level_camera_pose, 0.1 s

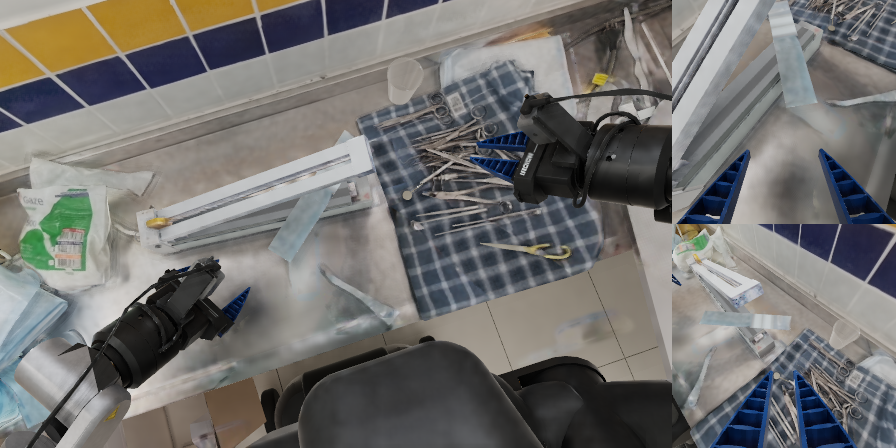R 208 614 218, -65 69 32, 44 -1 90, 20. L -179 763 51, 46 70 54, 76 0 -65, 67. Camera 892, 0 98 19, 100 0 0
R552654305435569532544499590020 L455691263546570554576500435067

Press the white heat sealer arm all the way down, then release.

R536652305435571527537499593005 L451690260547571553575500434068
